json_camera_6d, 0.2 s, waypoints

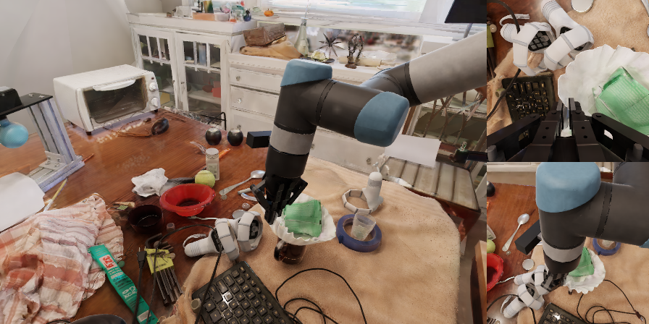R 62 109 568, -15 89 44, 86 -10 49, 6. Camera 552, 2 -84 -54
{"arm": {"position": [0.062, 0.109, 0.568], "rotation": [-0.480, -0.449, 0.754, 0.865, -0.099, 0.492], "gripper": 0.006}}

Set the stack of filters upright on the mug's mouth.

{"arm": {"position": [0.062, 0.101, 0.562], "rotation": [-0.480, -0.449, 0.754, 0.865, -0.099, 0.492], "gripper": 0.024}}
